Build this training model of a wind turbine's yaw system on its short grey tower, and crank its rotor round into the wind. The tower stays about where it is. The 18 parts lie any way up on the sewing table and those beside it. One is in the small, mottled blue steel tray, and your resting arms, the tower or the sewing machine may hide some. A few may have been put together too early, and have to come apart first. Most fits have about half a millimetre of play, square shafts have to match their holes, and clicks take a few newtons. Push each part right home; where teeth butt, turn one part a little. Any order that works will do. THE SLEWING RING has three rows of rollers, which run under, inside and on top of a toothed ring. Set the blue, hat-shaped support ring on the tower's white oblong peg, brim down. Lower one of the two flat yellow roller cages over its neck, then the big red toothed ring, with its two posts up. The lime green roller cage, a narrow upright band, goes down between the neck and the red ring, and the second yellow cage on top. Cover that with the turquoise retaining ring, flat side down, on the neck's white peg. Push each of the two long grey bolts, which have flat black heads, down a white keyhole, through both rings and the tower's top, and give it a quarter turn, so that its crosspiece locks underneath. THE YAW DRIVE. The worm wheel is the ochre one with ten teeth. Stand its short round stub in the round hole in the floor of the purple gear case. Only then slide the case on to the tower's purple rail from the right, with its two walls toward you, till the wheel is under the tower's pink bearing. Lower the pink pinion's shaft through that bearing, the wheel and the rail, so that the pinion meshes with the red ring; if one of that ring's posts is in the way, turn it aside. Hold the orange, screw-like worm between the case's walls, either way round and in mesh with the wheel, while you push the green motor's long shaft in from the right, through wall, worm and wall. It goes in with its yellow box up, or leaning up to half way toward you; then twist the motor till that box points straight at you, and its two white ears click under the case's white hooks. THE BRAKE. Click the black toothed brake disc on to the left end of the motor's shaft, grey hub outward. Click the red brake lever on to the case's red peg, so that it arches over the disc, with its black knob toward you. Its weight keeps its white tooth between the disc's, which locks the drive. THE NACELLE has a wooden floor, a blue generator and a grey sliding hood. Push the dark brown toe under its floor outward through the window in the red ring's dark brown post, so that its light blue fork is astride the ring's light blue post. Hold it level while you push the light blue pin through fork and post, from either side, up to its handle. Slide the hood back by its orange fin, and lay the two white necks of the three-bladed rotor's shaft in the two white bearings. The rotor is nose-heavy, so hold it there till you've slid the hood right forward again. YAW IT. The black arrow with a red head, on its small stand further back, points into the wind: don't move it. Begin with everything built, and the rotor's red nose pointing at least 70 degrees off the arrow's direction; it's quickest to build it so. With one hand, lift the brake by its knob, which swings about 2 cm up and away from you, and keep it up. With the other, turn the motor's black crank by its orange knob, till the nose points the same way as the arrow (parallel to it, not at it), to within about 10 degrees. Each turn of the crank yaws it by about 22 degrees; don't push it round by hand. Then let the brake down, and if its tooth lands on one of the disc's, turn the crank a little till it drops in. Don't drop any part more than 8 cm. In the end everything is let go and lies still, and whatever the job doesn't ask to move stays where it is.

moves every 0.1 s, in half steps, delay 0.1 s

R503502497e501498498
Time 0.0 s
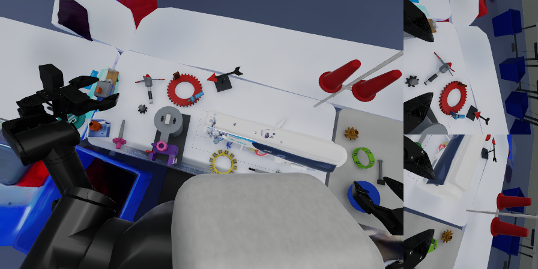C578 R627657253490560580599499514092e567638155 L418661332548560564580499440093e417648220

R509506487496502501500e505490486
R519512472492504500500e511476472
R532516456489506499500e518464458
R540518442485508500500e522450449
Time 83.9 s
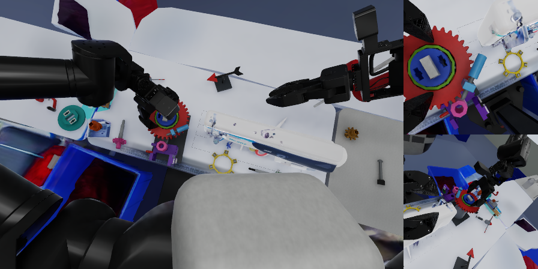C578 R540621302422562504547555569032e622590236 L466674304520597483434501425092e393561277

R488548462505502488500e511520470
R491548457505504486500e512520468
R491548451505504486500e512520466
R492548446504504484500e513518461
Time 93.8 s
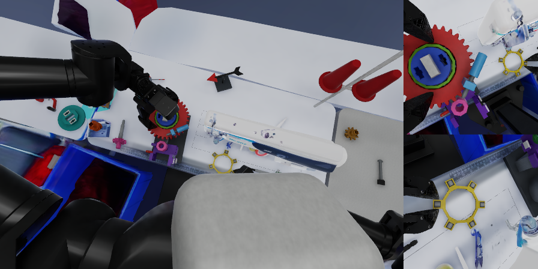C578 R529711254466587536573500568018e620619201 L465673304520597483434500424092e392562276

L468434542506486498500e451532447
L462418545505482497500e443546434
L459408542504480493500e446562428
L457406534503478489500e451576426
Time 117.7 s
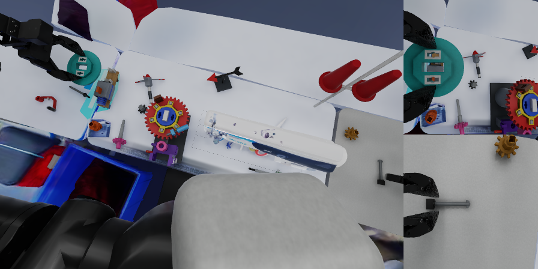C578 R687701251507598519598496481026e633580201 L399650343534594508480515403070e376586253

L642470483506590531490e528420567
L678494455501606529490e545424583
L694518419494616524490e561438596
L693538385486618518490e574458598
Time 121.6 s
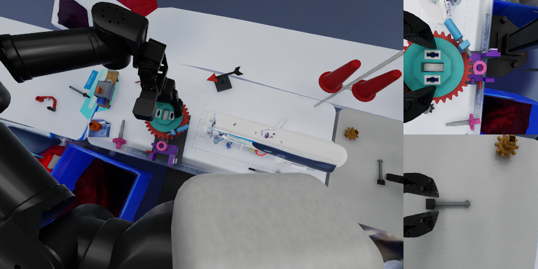C578 R687701251507598519598496481026e633580201 L465667304495596474402500519070e402572288

L498506501
L498504501
hold
hold
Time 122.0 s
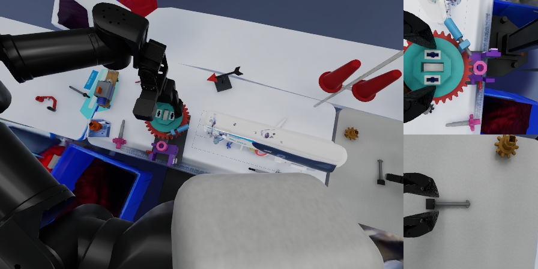C578 R687701251507598519598496481026e633580201 L465667304495596474402500519070e403572288

L498504501
L498504501
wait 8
L500504500500500500514
L500504500500500500512
L498502499500500500510
hold
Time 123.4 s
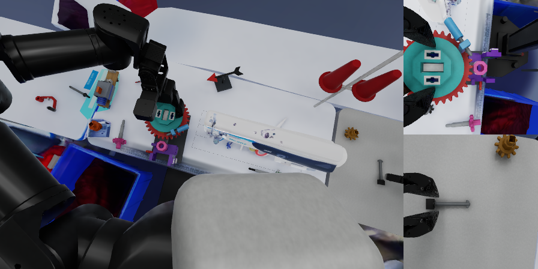C578 R687701251507598519598496481026e633580201 L465668304495596474402500519079e403572288

hold
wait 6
R501508502501500502500
R503516503499500504500
R504520501
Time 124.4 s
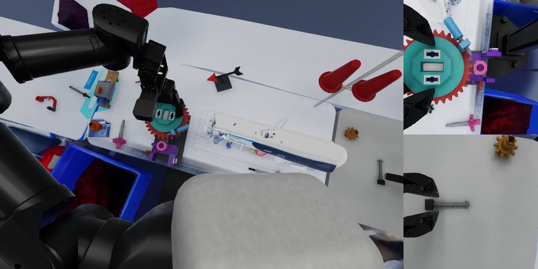C578 R687702252506598519598498481026e633581202 L465668304495596474402500519081e402572288

R504514499
R501512498
R502512501
R501514502
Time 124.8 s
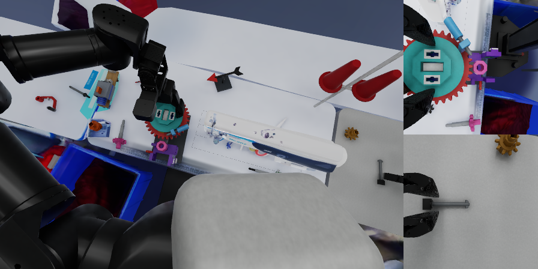C578 R688705252505598519598498481026e632582207 L465668304495596474402500519081e402572288

R501514502
R501512502
R502510501
R502508501
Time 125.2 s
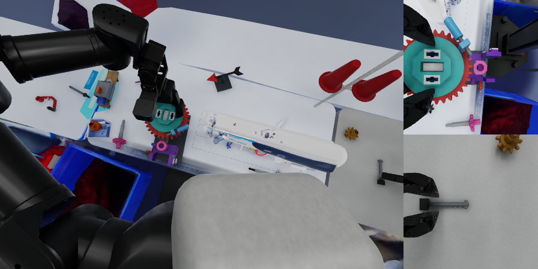C578 R688707252505598518598498481026e632584209 L465668304495596474402500519081e402572288

R501508502
R501508502
R501508502
R501508502
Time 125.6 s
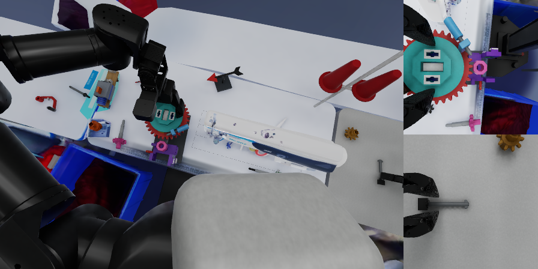C578 R688709252505598518598498481026e632585210 L465668304495596474402500519081e402572288

R501508502
R501508502
R501508504
R501504504
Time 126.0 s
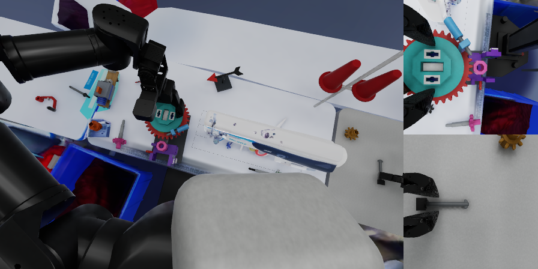C578 R688710252505598518598498481026e631586211 L465668304495596474402500519081e402572288

R501504502
R501506502
R501508502
R501506502
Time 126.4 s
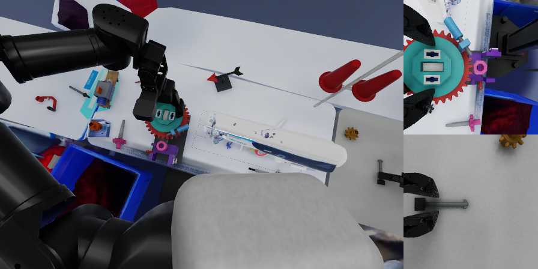C578 R688711253505598518598498481026e631587212 L465668304495596474402500519081e402572288

R501502502498500501473
R501500502500500500473
R501500502500500500481
R500500500500500500492
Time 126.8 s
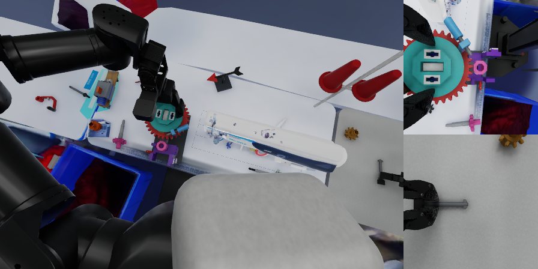C578 R688712253505598518598498481009e631588213 L465668304495596474402500519081e402572288

R500500500500500500492
R500500500500500500492
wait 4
R500488500
R500476500
R501468504
R501468504
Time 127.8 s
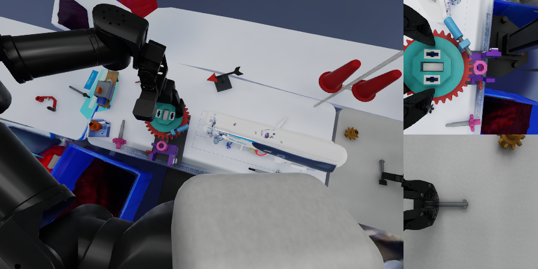C578 R688709253505598518598498481009e631586211 L465668304495596474402500519081e402572288

R501468504
R501482502
R499494504
hold
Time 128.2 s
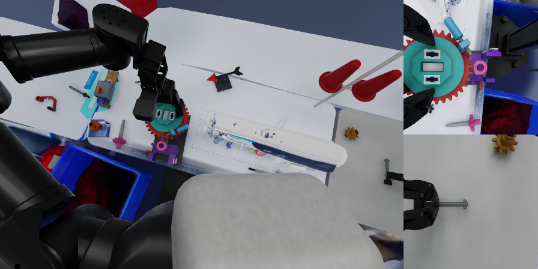C578 R688704253505598518598498481009e632582208 L465668304495596474402500519081e402572288

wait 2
R499498502502502501492e501500496
R496496507509506502492e502498483
R490494517517514502492e504496462
R483490529527522501492e503496441
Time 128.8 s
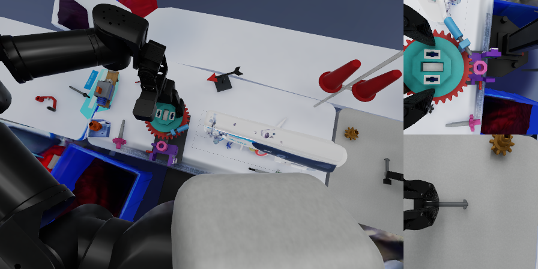C578 R688704254506597522597499478009e632582205 L465668304495596474402500519081e402572288

R474482544536530505492e501500425
R463474557541534508492e496510414
R455462572546540510492e489522404
R443446590552546515492e480536402
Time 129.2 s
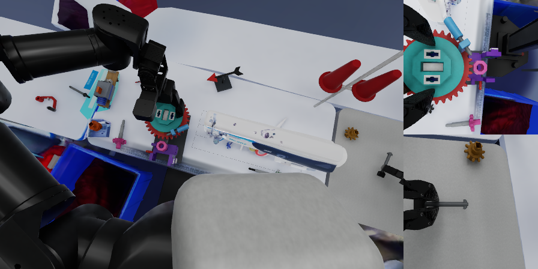C578 R683700263511589544590510457009e632584190 L465668304495596474402500519081e402572288

R432434595553548519492e469554401
R418418611557548526492e459576409
R411396617556548533492e449588425
R407382610552544538492e441600441
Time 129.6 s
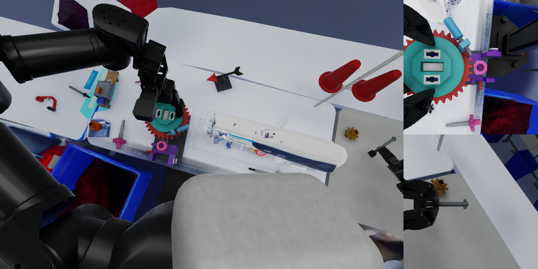C578 R670687281519571568566541438009e625595172 L465668304495596474402500519081e402572288

R398368606551538542492e436606461
R396354600549532545492e431608481
R393350586545524546492e430606500
R397348573540516543492e432598516
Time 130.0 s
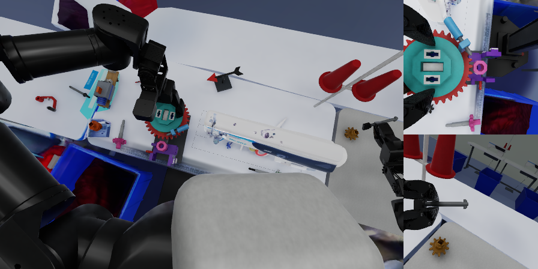C578 R650663299521553582531576443009e612616164 L465668304495596474402500519081e402572288

R401354557536510540492e435586528
R412368542532506535492e442574532
R425388528526500528492e451558532
R444416517520498520492e464540526
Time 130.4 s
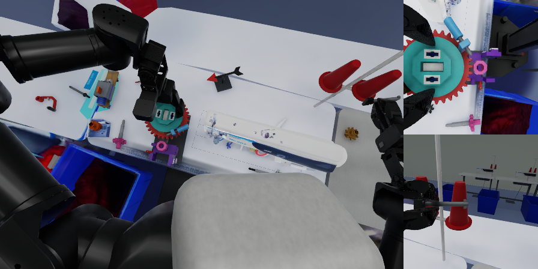C578 R630637309514539591504592460009e600632168 L465668304495596474402500519081e402572288

R470446510513500511492e479522516
R488478503505500505492e491510506
R498496501
hold
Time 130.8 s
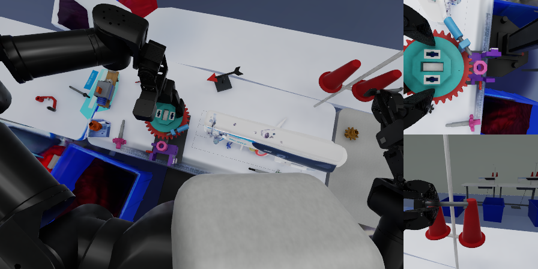C578 R625628311510533594497594467009e596637172 L465668304495596474402500519081e402572288

hold
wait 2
R491502505500500506492e497504505
R461508517499496521492e492512517
R413516531499490542492e484522533
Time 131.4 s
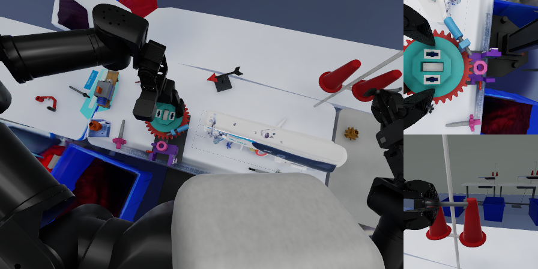C578 R623629312509534594493594467009e595638173 L465668304495596474402500519081e402572288

R363518545495482559492e478532549
R314514547490472571492e473536563
R271500542485460576492e470534574
R239484524481450575492e468532581
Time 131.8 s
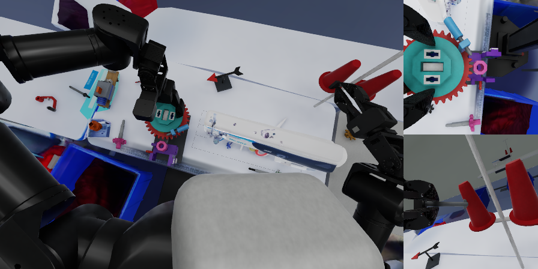C578 R594633319479538590459580457009e591643183 L465668304495596474402500519081e402572288

R228466498479442570492e466526582
R239452468479438560492e469520577
R275450448481442544492e472512567
R330454444485452531492e479508553
